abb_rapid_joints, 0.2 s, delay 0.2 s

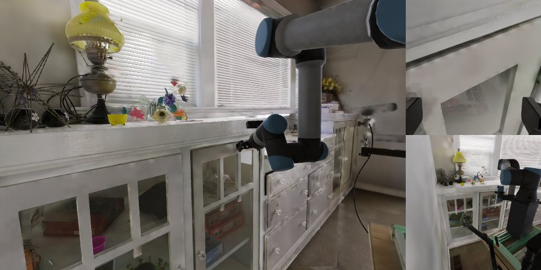R joints -219 -13 105 -244 -95 3, 591 -326 244, 63 -61 -47, -70 -72 0, 85. Camera 193 554 421, 61 -79 -11, -79 -61 -2
MoveAbsJ [-218.6,-12.8,104.8,-243.6,-94.9,2.6], vmax, fine, tool0;
g_MoveTo 84.9;

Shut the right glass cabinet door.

MoveAbsJ [-217.9,-12.6,103.9,-242.9,-95.9,3.1], vmax, fine, tool0;
g_MoveTo 85.0;
